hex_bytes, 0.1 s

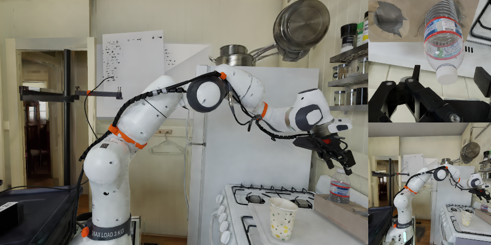R 623 215 751, 47 88 4, -10 1 100, 73. Camera 476, 0 7 100, 100 -4 0

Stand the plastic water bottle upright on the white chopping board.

8048007FF7F47FB7F5A29
